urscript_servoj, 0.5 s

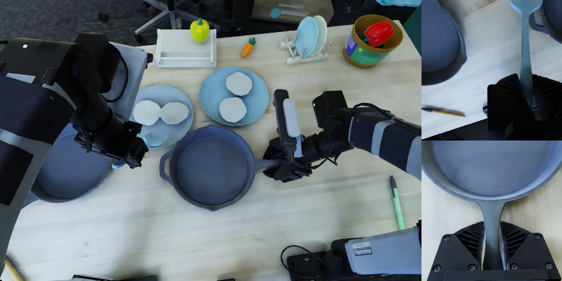R joints -4 93 45 -43 -41 -87, 250 -142 24, 4 65 -76, 99 -10 -3, 21. L joints -15 93 89 -89 3 11, 259 169 164, -5 -4 -100, -43 -90 6, 16. Camera 58 25 655, 41 -5 -91, -13 -99 0
servoj([-0.0706, 1.6183, 0.7913, -0.7444, -0.7086, -1.5188]) # right
rq_move(197) # right
servoj([-0.2626, 1.6205, 1.5558, -1.5473, 0.0523, 0.1967]) # left
rq_move(210) # left

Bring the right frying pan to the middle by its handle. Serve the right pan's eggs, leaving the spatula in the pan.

rq_move(255) # right
servoj([-0.3591, 1.3816, 1.3372, -1.4001, 0.1170, 0.1853]) # left
rq_move(255) # left
